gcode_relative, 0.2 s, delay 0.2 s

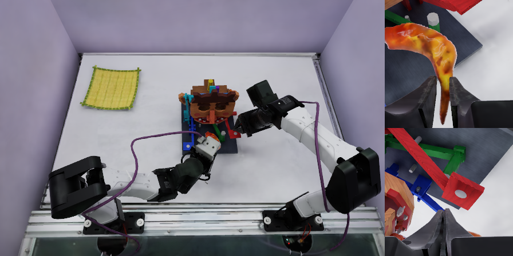R 291 -121 139, 34 17 -92, -87 -31 -38, 0. L 205 -28 121, 78 -58 -25, -60 -80 0, 14. Camera -164 54 954, 49 -2 -87, -2 -100 1

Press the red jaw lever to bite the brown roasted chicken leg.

T1 G91 G1 X-1.6 Y0.6 Z-2.8 A0.2 B0.2 C0.0 S0.0
T2 G91 G1 X0.3 Y-0.1 Z0.2 A0.0 B0.0 C0.0 S0.0
